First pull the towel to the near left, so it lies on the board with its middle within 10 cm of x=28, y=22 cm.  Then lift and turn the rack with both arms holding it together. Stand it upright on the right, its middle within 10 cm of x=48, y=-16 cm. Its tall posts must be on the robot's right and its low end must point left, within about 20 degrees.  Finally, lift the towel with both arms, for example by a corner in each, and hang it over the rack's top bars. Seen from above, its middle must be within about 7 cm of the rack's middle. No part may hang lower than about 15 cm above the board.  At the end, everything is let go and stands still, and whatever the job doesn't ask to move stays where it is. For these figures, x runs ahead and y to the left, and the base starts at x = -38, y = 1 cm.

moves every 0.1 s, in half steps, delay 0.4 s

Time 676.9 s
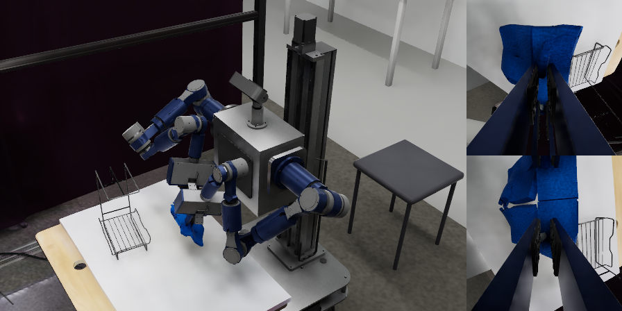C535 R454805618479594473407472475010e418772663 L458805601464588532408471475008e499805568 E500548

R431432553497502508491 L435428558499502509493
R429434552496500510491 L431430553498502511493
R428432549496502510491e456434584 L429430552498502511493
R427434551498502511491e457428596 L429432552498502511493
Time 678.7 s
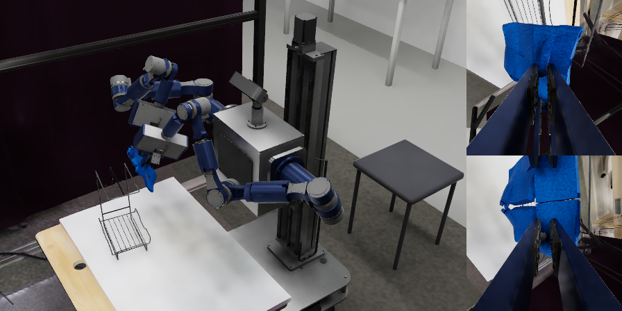C535 R419772644463588470413456479010e397745695 L424770628451582530413455479008e489768584 E500548

R441514474e490508534 L442512472
R445512475 L445510475501500503493
R448522477499500502491 L450518475
R447532476 L448528474498500503493
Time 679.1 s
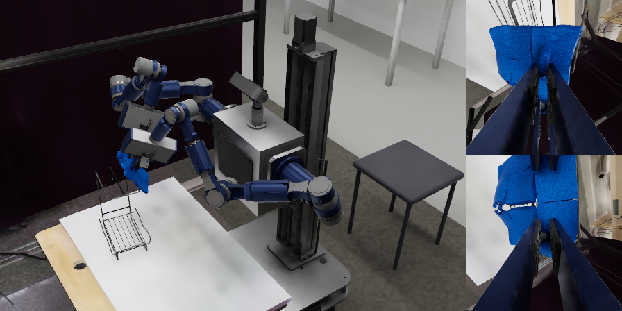C535 R408773639463588470413456478010e395747699 L413772623451582530413455479008e488765580 E500548

R446536477499500502491 L446534473e500500496
R468520487 L469520485e501502506
R492506497500502500515 L492504497502500501517
R500502500500502500515 L500500500502500501517
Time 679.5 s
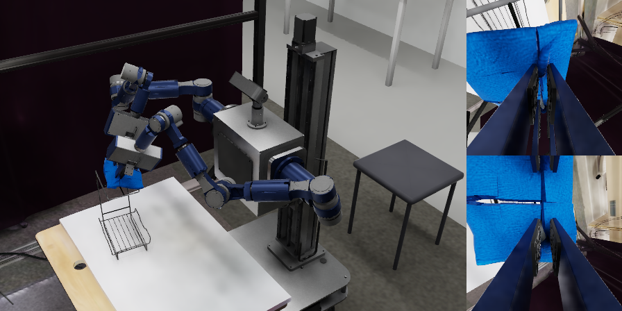C535 R395778633462587469414454479010e393750704 L399777617449581530414453479008e488763577 E500548

R500500500500500500506 L500500500499500502507
hold
hold
hold
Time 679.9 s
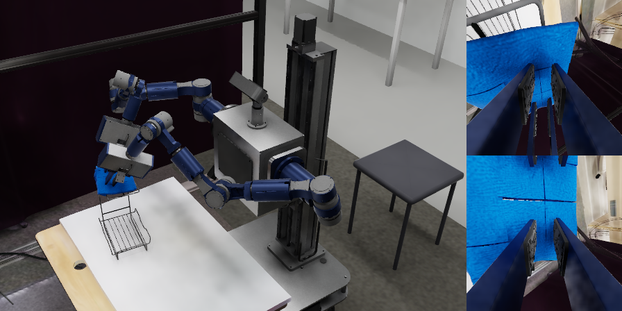C535 R392780632461587469413454479023e393753705 L397779615448580530414453479024e488763577 E500548

R514464511500500500508 L521468490500500500508
R530430524500500500508 L540434478500500500508
R534420524 L544422476
R534420524 L542424475
